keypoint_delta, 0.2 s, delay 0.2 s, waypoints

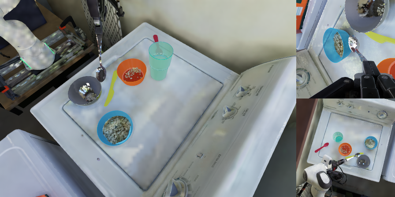R -160 332 417, -5 67 -74, 1 75 67, 3. Camera 544, -1 89 45, 100 1 0

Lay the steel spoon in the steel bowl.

R467523495512498498512492491
